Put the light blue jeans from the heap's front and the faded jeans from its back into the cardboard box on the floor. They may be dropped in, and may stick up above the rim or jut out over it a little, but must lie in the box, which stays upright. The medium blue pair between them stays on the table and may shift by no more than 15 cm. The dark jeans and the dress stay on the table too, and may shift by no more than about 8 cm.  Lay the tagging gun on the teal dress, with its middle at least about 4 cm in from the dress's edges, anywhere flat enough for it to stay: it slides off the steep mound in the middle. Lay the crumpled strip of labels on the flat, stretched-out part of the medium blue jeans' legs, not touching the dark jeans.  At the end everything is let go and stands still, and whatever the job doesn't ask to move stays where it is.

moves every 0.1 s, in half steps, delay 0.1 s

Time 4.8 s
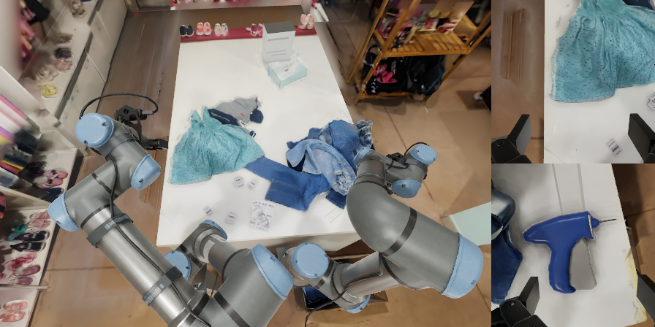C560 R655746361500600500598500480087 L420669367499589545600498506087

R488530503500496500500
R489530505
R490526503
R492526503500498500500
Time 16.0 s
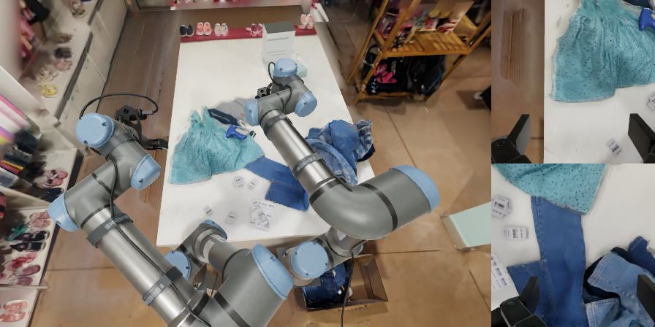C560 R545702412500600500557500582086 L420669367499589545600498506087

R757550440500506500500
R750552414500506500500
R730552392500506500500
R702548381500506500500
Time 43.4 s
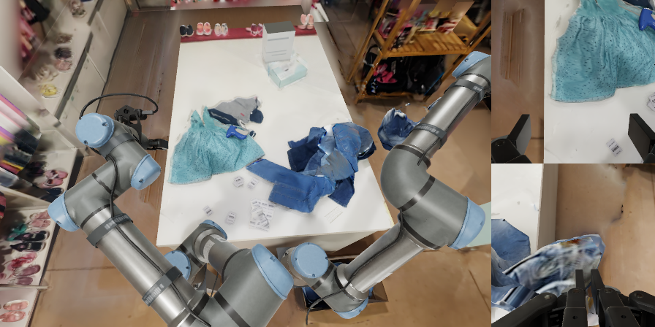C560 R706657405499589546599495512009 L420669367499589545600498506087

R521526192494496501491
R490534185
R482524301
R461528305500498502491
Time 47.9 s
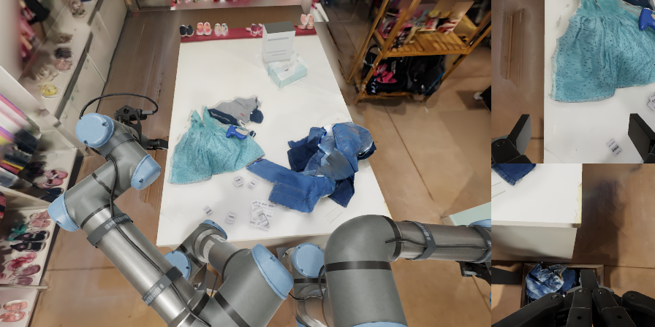C560 R677709284498588548599495512000 L420669367499589545600498506087

R512666499500508500500
R498666498500508500500
R482660498500508500500
R470652497500508500500
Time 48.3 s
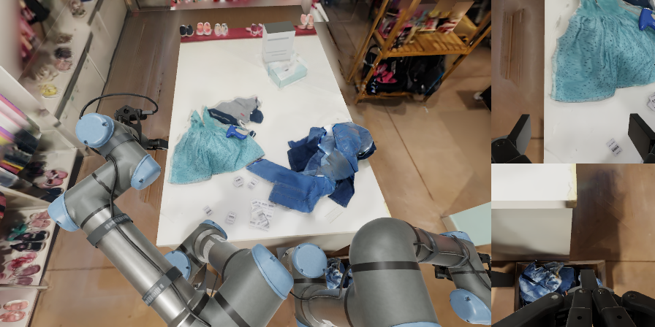C560 R677739283501587549600496507000 L420669367499589545600498506087

R460638498500508500500
R452624499500508500500
R448606500500508502500
R450586499500506500500
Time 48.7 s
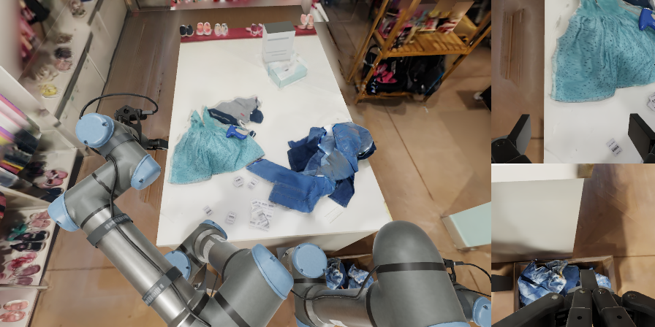C560 R669763283503587549600495502000 L420669367499589545600498506087

R456566499500506500500
R466548498
R478528498
R492512499
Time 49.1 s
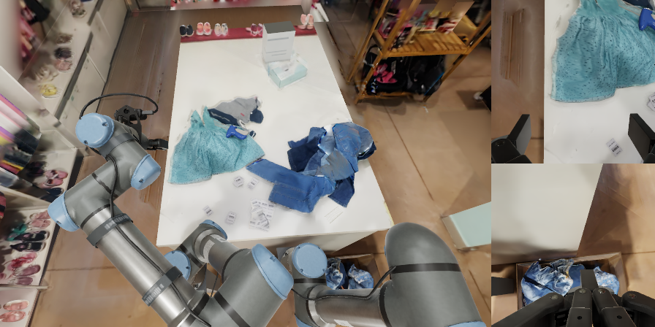C560 R662773283504587549600495499000 L420669367499589545600498506087

hold
hold
hold
hold
R508484495484502500540
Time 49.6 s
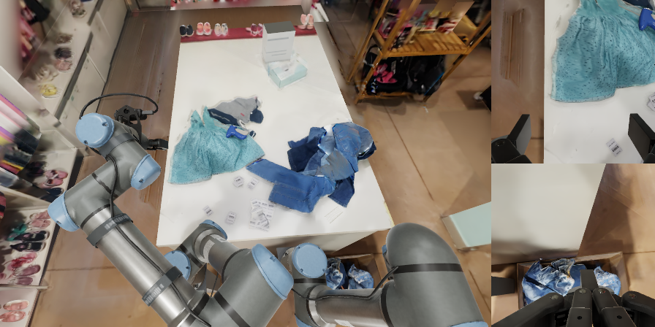C560 R662773283504587549600495499000 L420669367499589545600498506087

R515470492468502499540
R521458490456502499540
R521458490456500499540
R513472495474500499540
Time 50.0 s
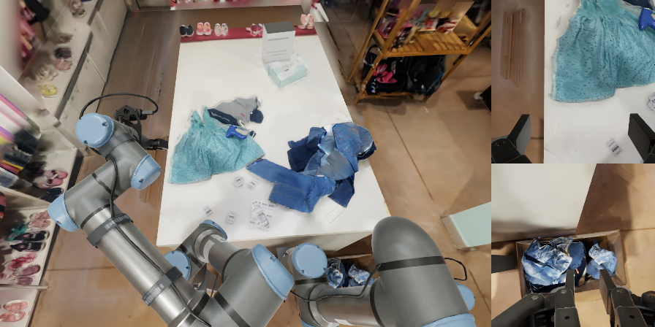C560 R665767281505596527600495499037 L420669367499589545600498506087

R506486499490500499540
R500500500500500500538
R500500500500500500526
R500500500500500500514
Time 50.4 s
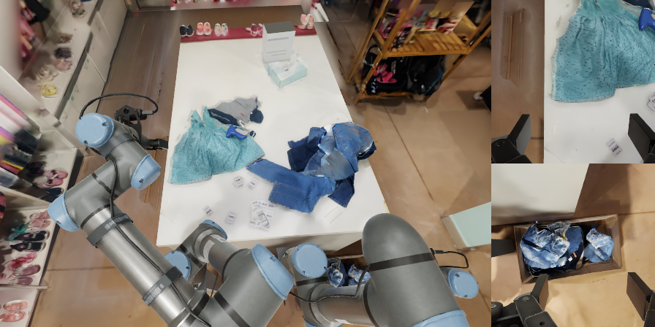C560 R666766281505597522600495499084 L420669367499589545600498506087

hold
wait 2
L502504502
L509512511498506502500
L520528522494514503500
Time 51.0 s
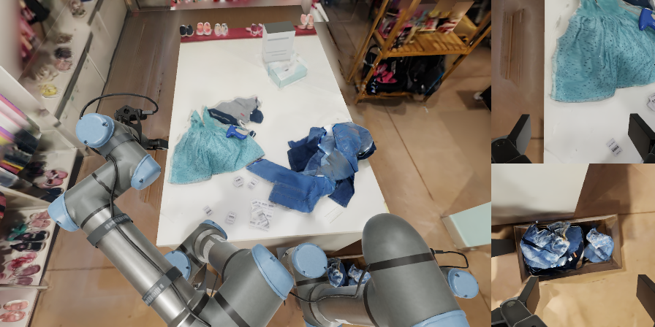C560 R665766281505597522600495499086 L421669367499589545600498505087

L536544534490524505500
L551560545489530505500
L568574551489536509500
L584586555487542511500
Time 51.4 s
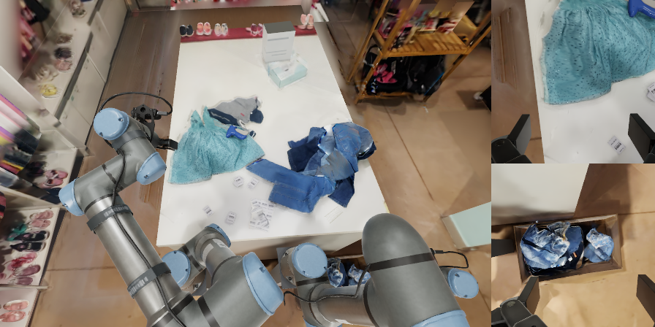C560 R666766281505597522600495499086 L429679375503592539599502487087

L604598553485546514500
L624606551486550516500
L643614541488552517500
L658618527488554519500
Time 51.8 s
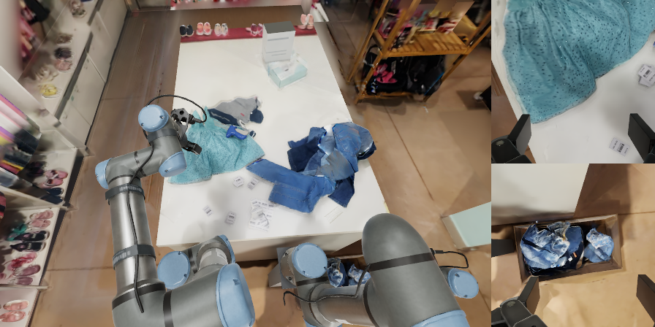C560 R666766281505597522600495499086 L451698384505595530590509457087

L666622510488556521500
L670622491490556521500
L672620471494554521500
L666614454496552521500
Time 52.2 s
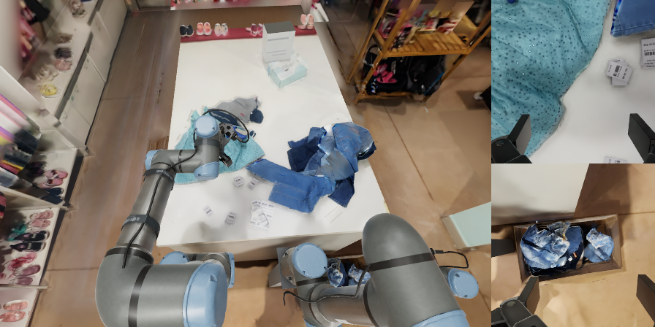C560 R666766281505597522600495499086 L482720384501597523568516428087

L654608441498550520500
L639598432500546520500
L621588428500542518500
L601574431502536516500
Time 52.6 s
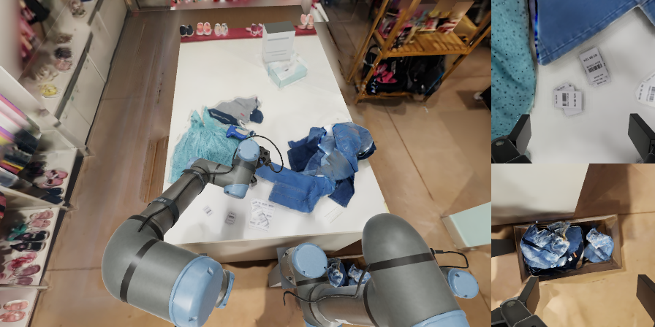C560 R666766281505597522600495499086 L508738372496597523541523412087

L578560439501530512500
L557544450503522508500
L533528468500514504500
L513514487500506502500
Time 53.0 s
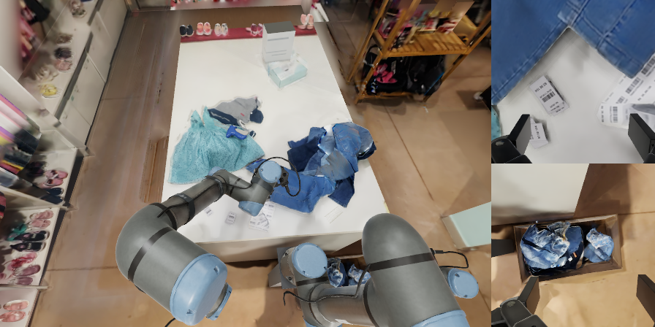C560 R666766281505597522600495499086 L520747363494597525525526407087

L502504498
hold
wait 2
L504512498504500502500
L506524495508500503500
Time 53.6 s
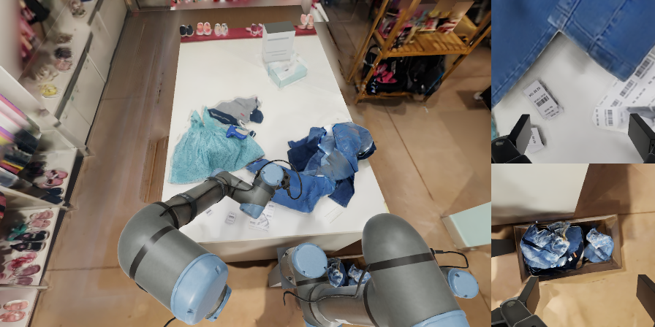C560 R666766281505597522600495499086 L520748362494596526524526407087

L508532495511500505500
L506532495510500503500
L506532495512500503500
L506534495512500503500
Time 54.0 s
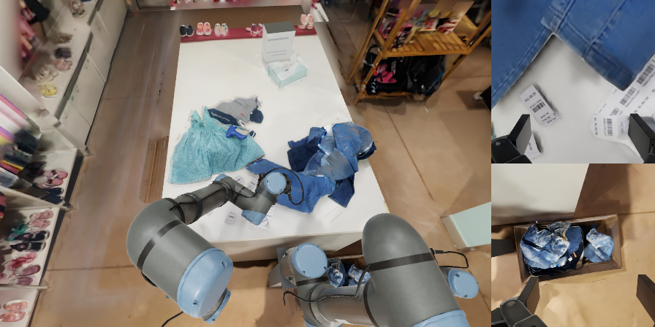C560 R666766281505597522600495499086 L522754362492594533524534409087

L508532495513498505500
L506522495506498503500
L495510487506500501500
L486500479
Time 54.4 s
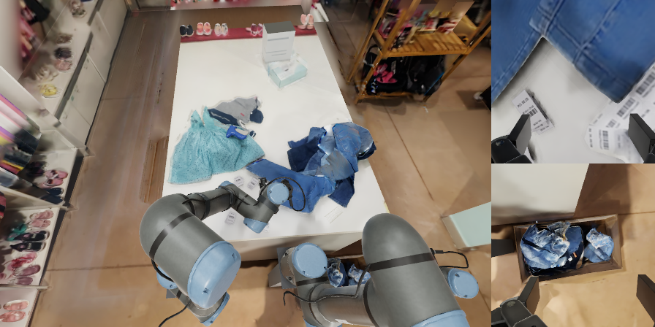C560 R666766281505597522600495499086 L522758360489592538524539411087

L483498474506500501500
L485496475
L483496474506500501500
L483494474506500501500
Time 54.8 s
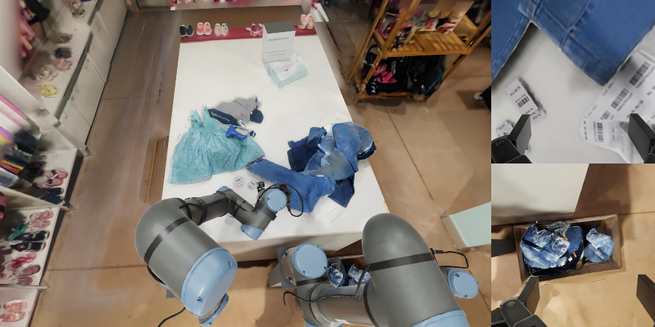C560 R666766281505597522600495499086 L519758356489591540523542412087

L487496477506500501500
L488496479506500501500
L485496477
L483496474506500501500
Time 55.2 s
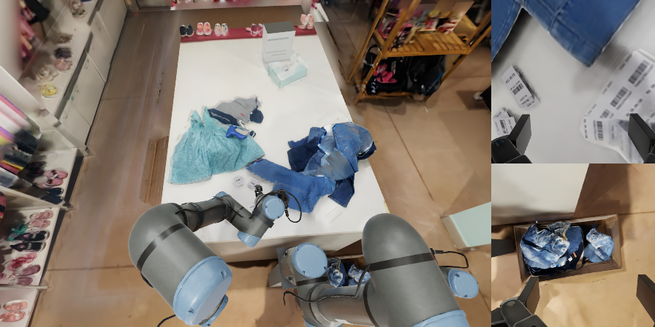C560 R666766281505597522600495499086 L516757351488589544522545414087

L483496474
L483496472506500501500
L483496474506500499500
L487496477
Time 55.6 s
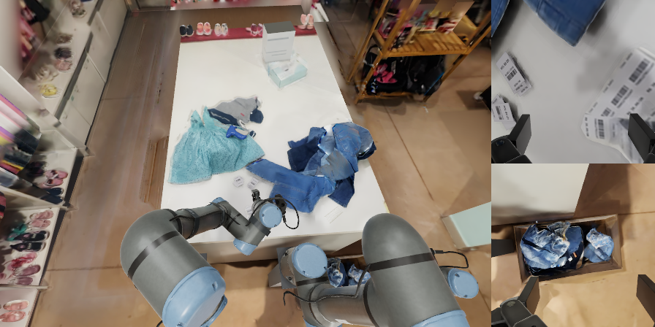C560 R666766281505597522600495499086 L513757346487588547522548415087

L486496479504500500500
L485496477506500501500
L483498474506500501500
L483496474506500501500
